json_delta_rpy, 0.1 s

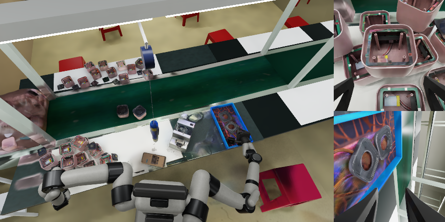R 498 -486 149, 89 15 -42, 42 8 91, 35. L 135 605 121, 76 28 -59, 35 -94 1, 88. Camera -82 -20 1304, 51 3 -86, 8 -100 2

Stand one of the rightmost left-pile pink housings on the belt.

{"right": {"position": {"x": 0.3, "y": 0.0, "z": -0.5}, "grip": 0.40}, "left": {"position": {"x": 0.6, "y": 0.1, "z": 0.0}, "grip": 1.00}}
